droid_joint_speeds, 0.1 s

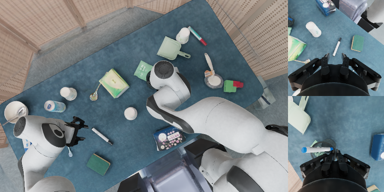R joints 4 10 5 -137 -1 148 68, 495 -159 117, 0 1 -100, -98 21 0, 6. L joints -8 11 16 -128 -20 117 110, 454 266 150, -29 -30 -91, -73 69 0, 45. Camera 368 -15 1141, 11 -6 -99, -46 -89 0

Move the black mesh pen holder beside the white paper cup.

[0.14, 0.01, 0.08, 0.00, -0.02, 0.00, 0.24, 1.00, 0.04, 0.34, -0.03, 0.31, -0.01, -0.18, 0.26, 0.46]
